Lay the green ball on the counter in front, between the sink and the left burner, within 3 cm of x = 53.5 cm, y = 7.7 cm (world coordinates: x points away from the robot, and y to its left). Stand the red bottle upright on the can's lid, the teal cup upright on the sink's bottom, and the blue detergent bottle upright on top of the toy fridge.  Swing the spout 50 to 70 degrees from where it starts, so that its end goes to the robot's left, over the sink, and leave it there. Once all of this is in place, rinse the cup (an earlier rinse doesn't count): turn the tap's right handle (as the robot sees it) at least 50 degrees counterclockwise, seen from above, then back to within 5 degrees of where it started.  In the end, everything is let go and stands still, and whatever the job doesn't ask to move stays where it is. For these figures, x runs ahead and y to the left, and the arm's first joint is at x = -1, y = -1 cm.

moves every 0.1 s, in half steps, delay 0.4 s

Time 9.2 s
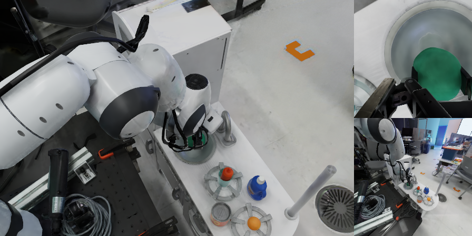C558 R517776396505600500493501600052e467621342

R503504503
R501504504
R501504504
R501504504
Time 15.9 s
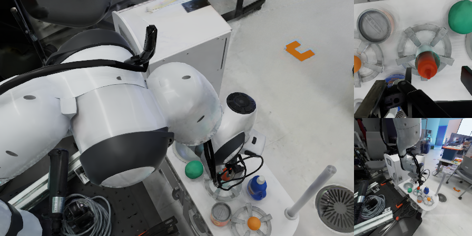C558 R537747358500600500459500591066e476595312

R517514501
R517514501
R517512501
R515508500
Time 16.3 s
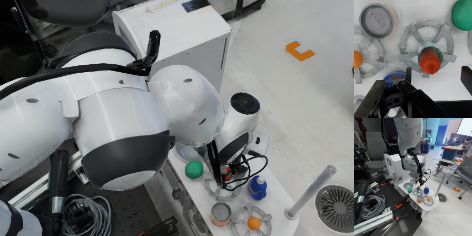C558 R538747358500600500458500591066e477597312

R510506499
R504502501
hold
R496496501
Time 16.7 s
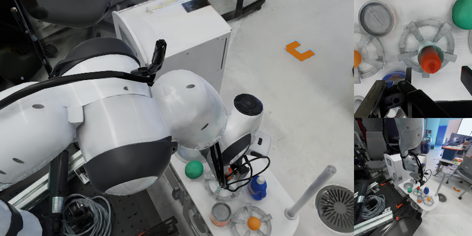C558 R540749358499600500458499591066e477598311

R496496499
R498496499
R497496497
R497496497
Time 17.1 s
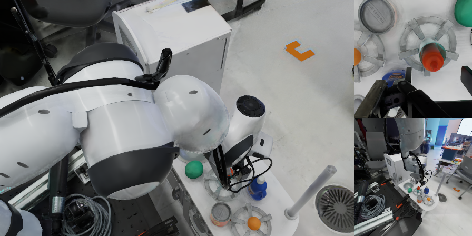C558 R541749358499600501457499590066e478600310

R497496497
R497496497
R497496497
R498518501
R499542502
R499564502
R503584503
R510586507
R515580510
R520558511502502493500
